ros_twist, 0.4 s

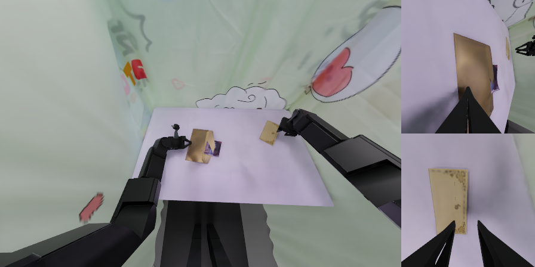R 556 -451 61, 13 -9 -99, -52 -85 1, 41. L 506 92 20, 31 -73 -61, -22 -68 70, 0. Base. Camera 218 27 629, 50 0 -87, 0 -100 0

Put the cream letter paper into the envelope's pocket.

right_twist: {linear: {x: 0.000, y: -0.012, z: -0.001}, angular: {x: -0.01, y: 0.00, z: -0.01}}
right_gripper: {position: 0.041}
left_twist: {linear: {x: 0.001, y: 0.000, z: 0.000}, angular: {x: 0.00, y: 0.00, z: 0.00}}
left_gripper: {position: 0.000}
cmd_vel: {linear: {x: 0.000, y: 0.000}, angular: {z: 0.000}}
